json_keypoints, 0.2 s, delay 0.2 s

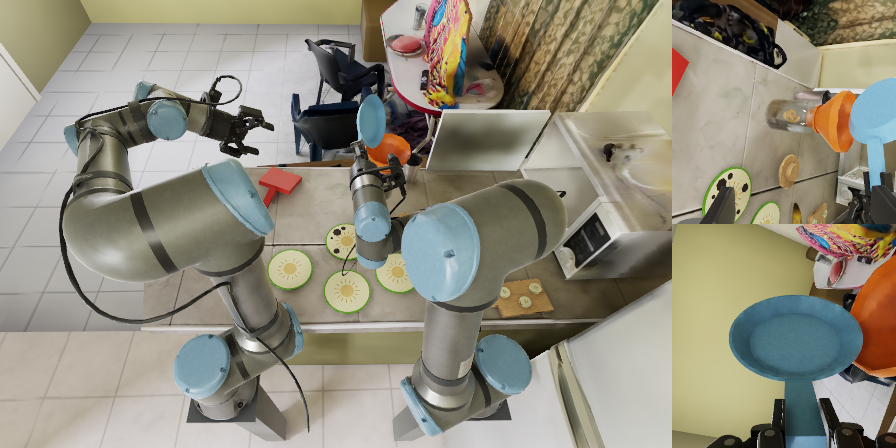R 545 -37 299, 98 0 -22, -20 -36 -91, 25. L 567 222 303, 21 -79 -57, 15 -55 82, 87. Camera -191 47 997, 57 -2 -82, -1 -100 1
{"right": {"points": [428.2, -37.0, 325.0, 549.9, -29.1, 319.7, 540.8, -45.2, 278.5]}, "left": {"points": [542.1, 317.0, 372.2, 575.5, 192.3, 347.4, 559.4, 251.5, 259.6]}}

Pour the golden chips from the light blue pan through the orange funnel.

{"right": {"points": [409.8, -137.8, 364.5, 529.1, -134.4, 348.0, 525.0, -141.6, 329.4]}, "left": {"points": [542.1, 316.9, 372.2, 575.5, 192.2, 347.5, 559.2, 251.4, 259.6]}}
